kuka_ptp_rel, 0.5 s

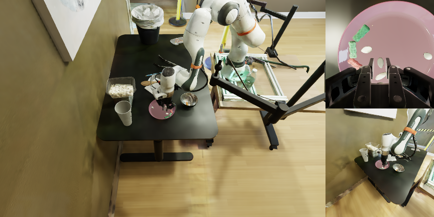R joints 27 41 5 -119 -14 161 -29, 482 315 17, 3 0 -100, 95 -31 3, 25. Camera 464 1075 1037, 3 -60 -80, -100 -5 0

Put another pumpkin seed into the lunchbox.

PTP_REL {A1 0.11, A2 0.09, A3 -0.11, A4 0.29, A5 0.05, A6 -0.40, A7 0.41}
GRIP(0.5)
